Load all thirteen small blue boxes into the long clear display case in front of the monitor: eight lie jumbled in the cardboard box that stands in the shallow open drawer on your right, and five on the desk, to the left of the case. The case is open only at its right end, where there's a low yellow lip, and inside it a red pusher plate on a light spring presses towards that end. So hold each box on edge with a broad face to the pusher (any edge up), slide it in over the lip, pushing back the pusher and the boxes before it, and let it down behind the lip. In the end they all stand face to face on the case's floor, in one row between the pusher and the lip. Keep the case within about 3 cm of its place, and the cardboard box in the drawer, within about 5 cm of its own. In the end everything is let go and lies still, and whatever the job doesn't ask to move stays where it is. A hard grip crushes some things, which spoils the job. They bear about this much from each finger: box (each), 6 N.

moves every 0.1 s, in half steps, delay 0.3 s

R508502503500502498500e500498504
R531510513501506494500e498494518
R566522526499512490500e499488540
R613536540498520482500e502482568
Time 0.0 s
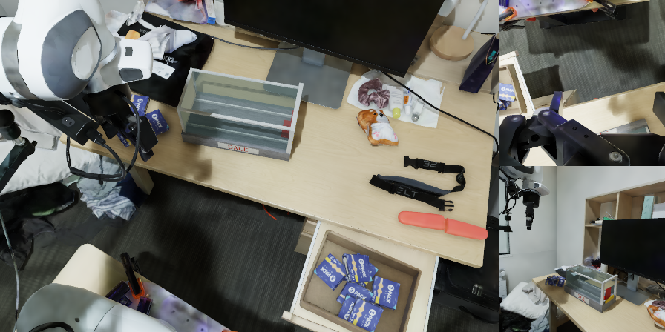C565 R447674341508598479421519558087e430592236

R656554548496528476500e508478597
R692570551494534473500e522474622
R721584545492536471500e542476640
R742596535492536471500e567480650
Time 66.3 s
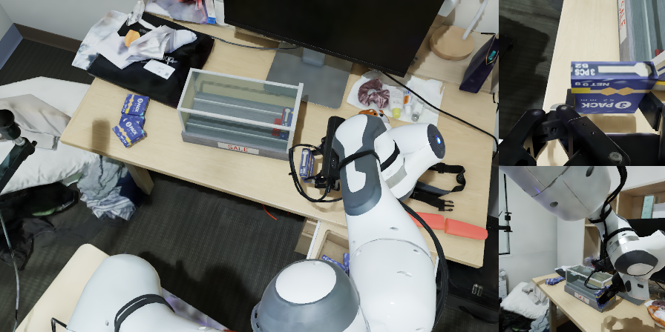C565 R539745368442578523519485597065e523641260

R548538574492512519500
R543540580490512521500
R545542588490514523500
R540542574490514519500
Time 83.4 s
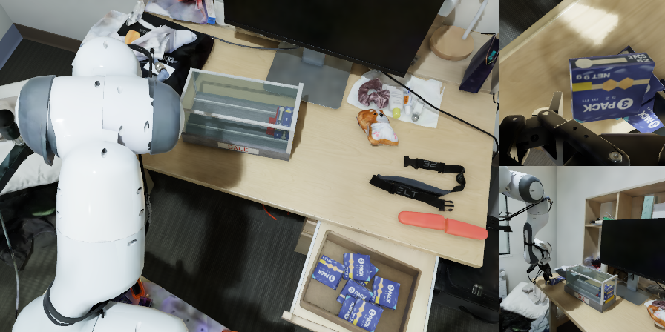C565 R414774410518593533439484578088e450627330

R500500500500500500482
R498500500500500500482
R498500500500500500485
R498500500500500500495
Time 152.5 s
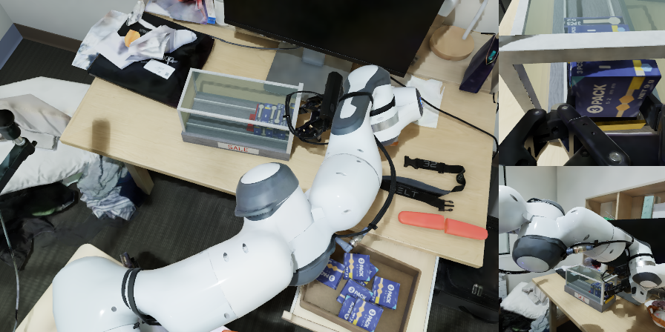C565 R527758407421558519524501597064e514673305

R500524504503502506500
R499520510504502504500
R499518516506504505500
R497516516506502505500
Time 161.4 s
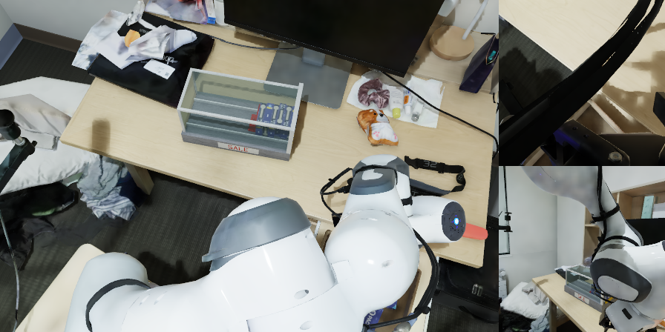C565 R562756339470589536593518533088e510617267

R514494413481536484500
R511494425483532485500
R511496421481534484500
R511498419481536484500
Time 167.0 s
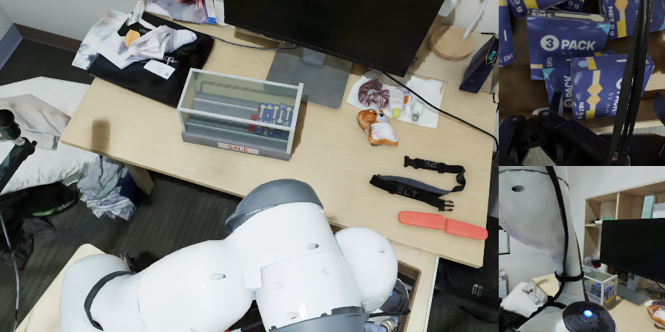C565 R573787280512599498588489454088e514626277

hold
R500502500500504500480
R500502500500504500480
R500500500500502500484
R500500502500502500494
hold
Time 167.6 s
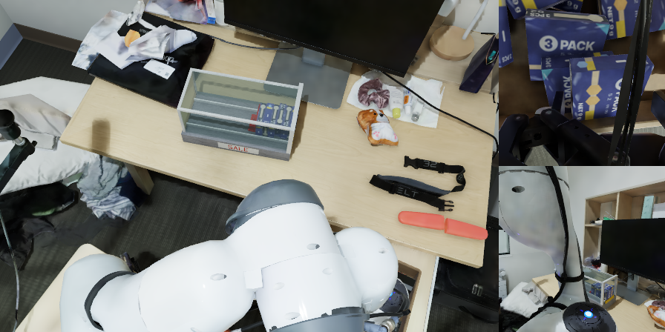C565 R573787280512599498588489453074e514626277

hold
hold
hold
hold
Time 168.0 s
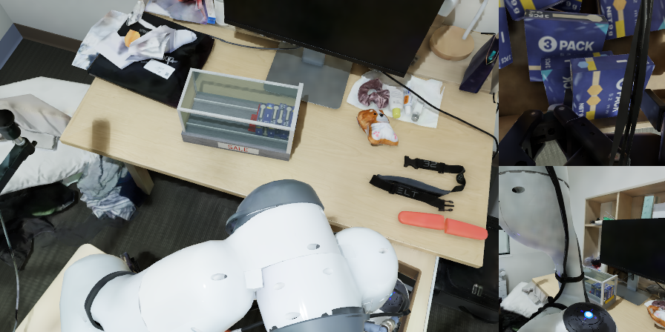C565 R573787279512599498587489453068e514626277

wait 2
R501478506
R503458508
R507426513
R505396514
R495408508
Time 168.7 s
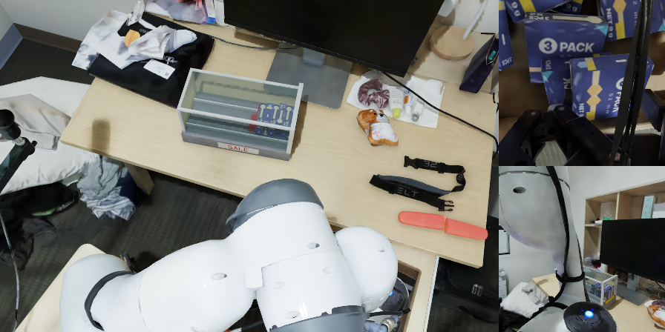C565 R574787281512599499587488453068e513625277

R484430501497500506500
R475458492497500506500
R473478486497500508500
R473486486497502508500
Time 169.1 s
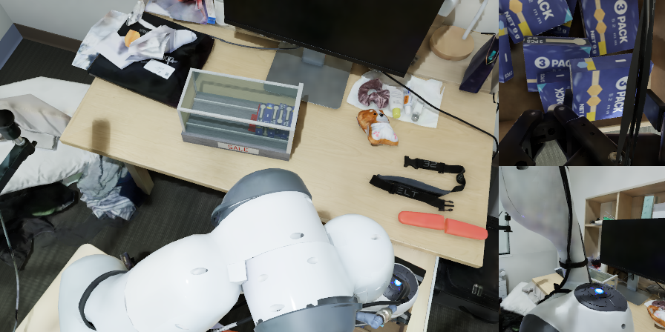C565 R578776284515599499587487453068e510620278

R477486486497502506500
R485484491
R488484495
R494488499
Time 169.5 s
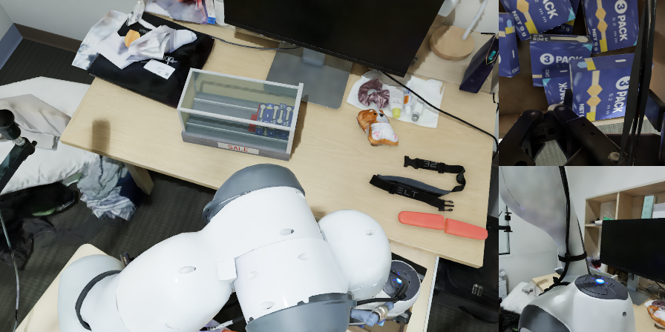C565 R576776283513599498587488453068e508618278

R498494500
hold
R502504500
R502506500
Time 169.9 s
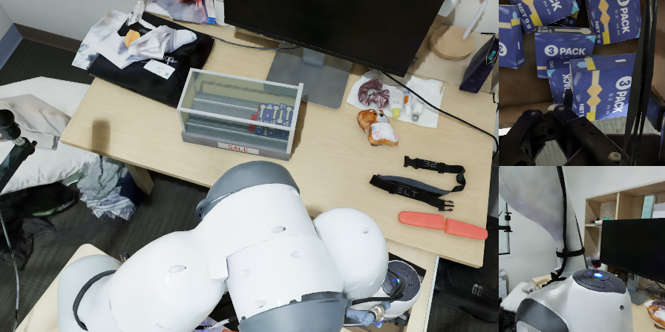C565 R574773282512599498587489452068e506616278

R502506500
R504506500
R504504500
R504504500
R504504500
R504504500
R504504500
R504504500
R504504500
R503478516502498500500
R503452532502496500500
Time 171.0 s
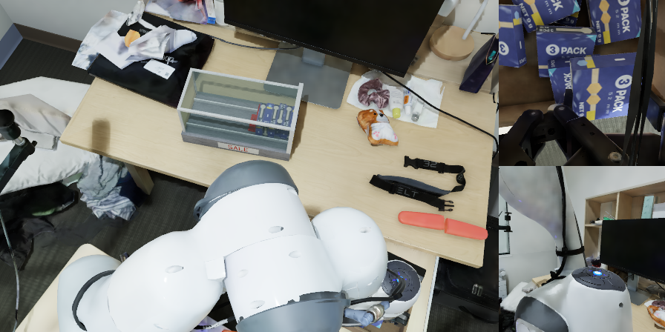C565 R574773282512599498587489452068e506615278

R498430564512484505500
R488410589521474510500
R481412599529468511500
R478420592531466511500
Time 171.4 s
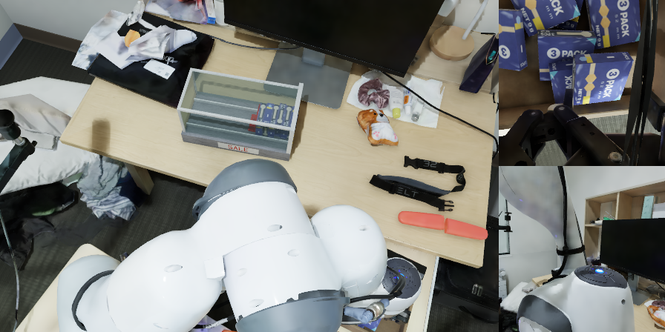C565 R575771286512599499588489454068e504614277

R480438569527470510500
R478452568527470510500
R477460578529470511500
R480466575527472508500
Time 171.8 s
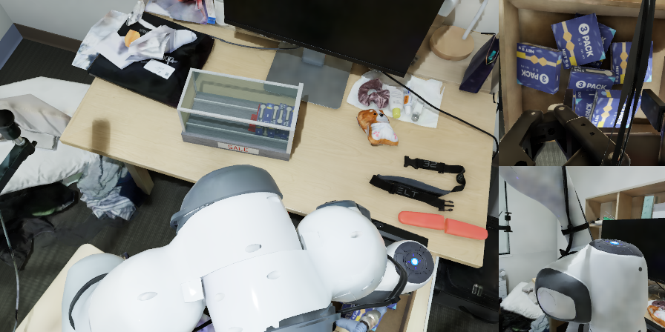C565 R573761301505599513594499467068e501609272

R481468581527470508500
R481472585529470509500
R483476577527472508500
R485482583529472509500
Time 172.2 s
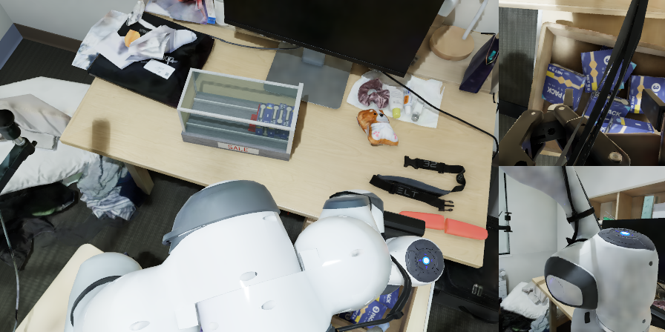C565 R569757312498597525598507481068e500608268

R486486589531470509500
R489488581529474509500
R490490588531472509500e539536465
R488490593533472511500e543544466
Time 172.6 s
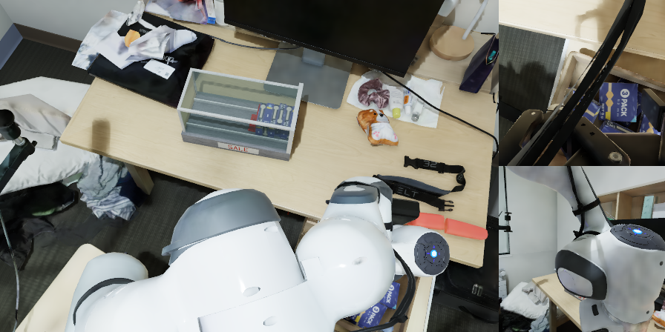C565 R565754323489593534599513496068e502609265

R491490584531474509500
R493490586531472509500
R490490589533470509500
R493490584531472509500
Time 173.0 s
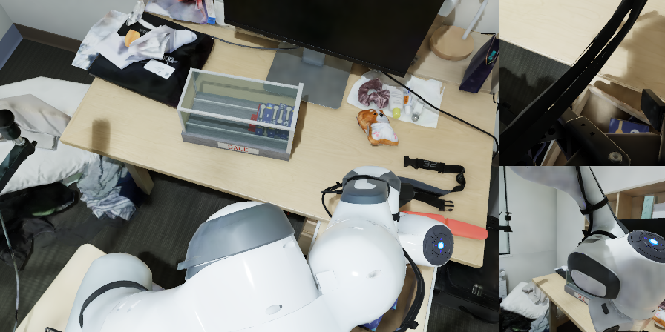C565 R562753334481589542598517509068e505612263

R492490588533472509500
R492488592533470509500
R495488582531474509500
R496490588531472509500
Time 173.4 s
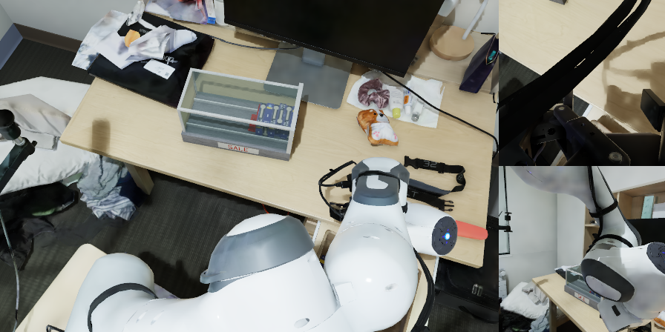C565 R559753346470582549595520525068e511618262

R494490592533470509500
R497490586532474507500
R496492592532474507500
R496492596533472509500
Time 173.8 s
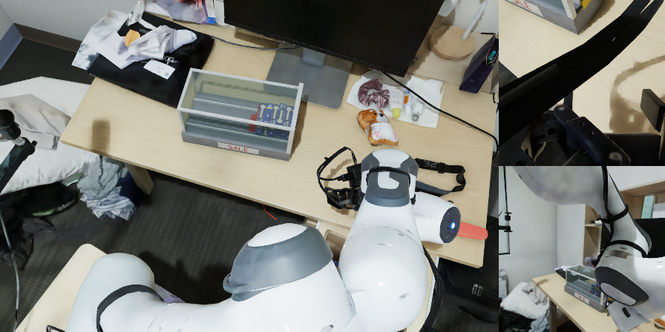C565 R556752358459574554589521540068e516626262

R499490586531474509500
R500492592531472509500
R500492596533472509500
R503492587532476507500e527604536
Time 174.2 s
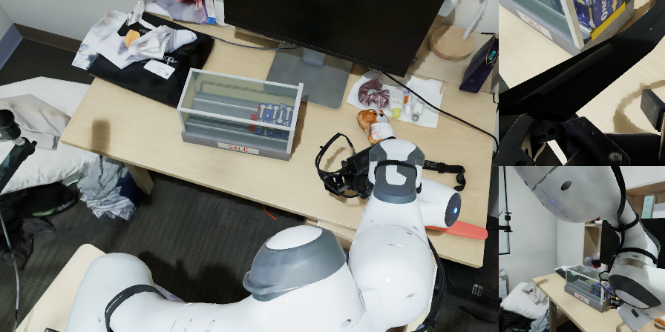C565 R552752370448565556582519554068e521636265

R504494593533474509500
R506496595535472509500
R511496587533476509500
R512508591533478509500
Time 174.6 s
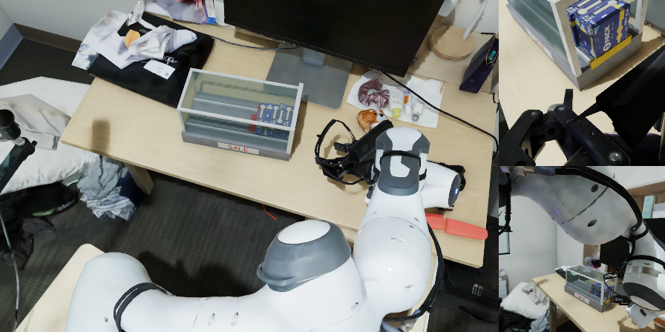C565 R549752383436555554571515569068e525650273

R510514589531480509500
R513516583529482509500
R516514566526488506500
R510512549520494504500
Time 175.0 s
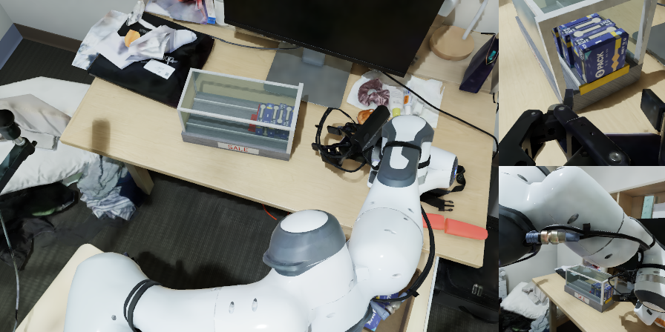C565 R547752394427546551561510579068e525663281

R503508532516498501500
R500500522514500501500
R499492516512500501500
R499488512512500501500
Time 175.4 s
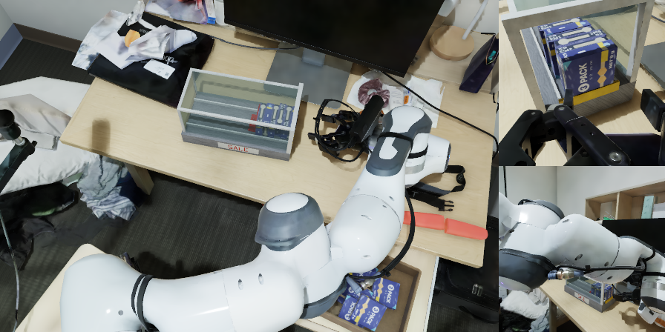C565 R544756404422540548554506584068e520678294

R497488512510500501500
R495488512510500499500e497490508
R495490514510500499500e497488510
R493490513510500499500
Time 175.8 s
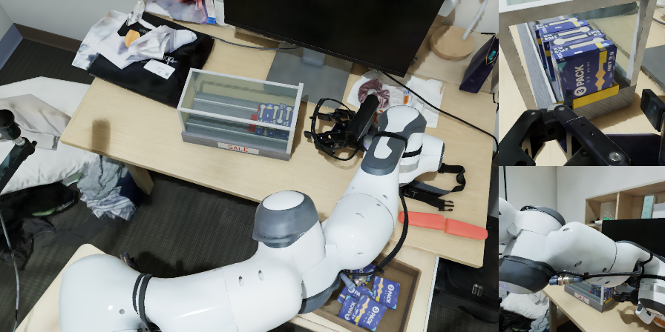C565 R542757406421538548554505584068e519681296

R499488510508500499500
R507482507506500497500
R514480503506502497500
R516480501506502497500
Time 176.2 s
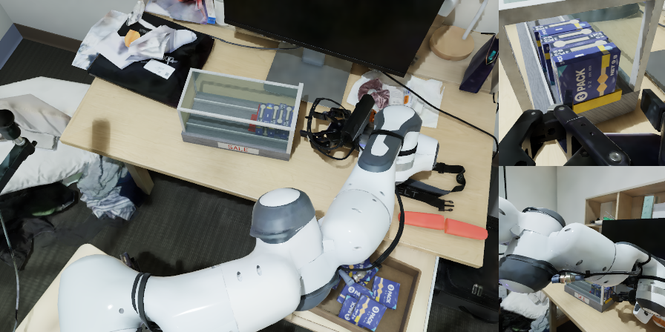C565 R539759407420537548553505585068e518681297

R516480501506502497500
R516480501508502499500
R512484501506502499500
R508488501
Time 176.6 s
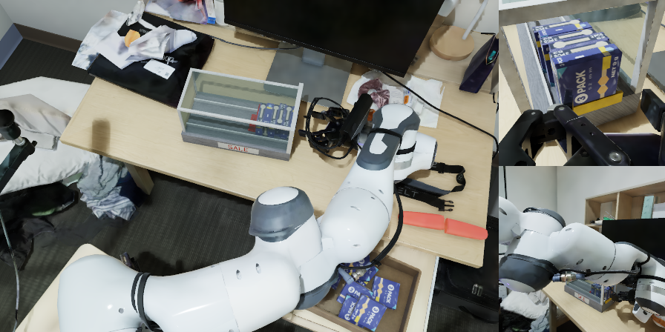C565 R539759407420537547552504585068e518681297

R502494500
hold
R494502497
R494502497
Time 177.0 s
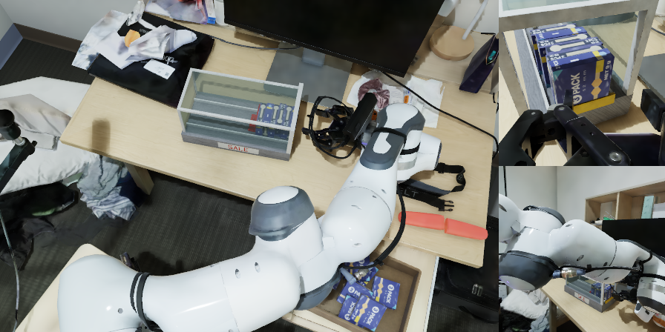C565 R541756408421536549553501585068e518680297

R496502498
hold
hold
hold
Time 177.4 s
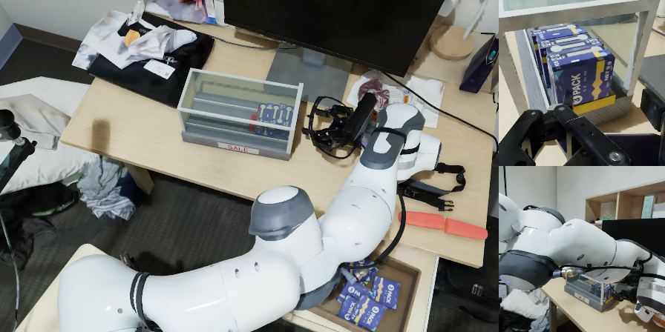C565 R540756408421536549553501585068e518680297

R512496495500500500520
R523494492500500500520
R544486478500504500516
R561480467500508500507
